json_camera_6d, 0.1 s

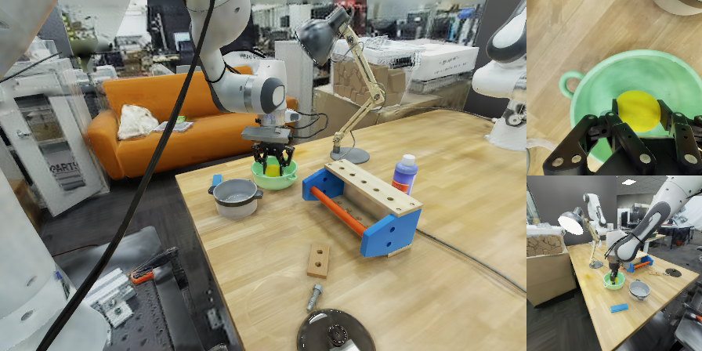R 34 -11 871, 4 87 48, -94 -14 32, 53. Camera 451, -5 -87 -49
{"arm": {"position": [0.034, -0.011, 0.871], "rotation": [-0.351, 0.465, -0.813, -0.936, -0.139, 0.325], "gripper": 0.053}}

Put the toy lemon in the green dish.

{"arm": {"position": [0.038, -0.012, 0.878], "rotation": [-0.348, 0.467, -0.813, -0.936, -0.125, 0.329], "gripper": 0.020}}
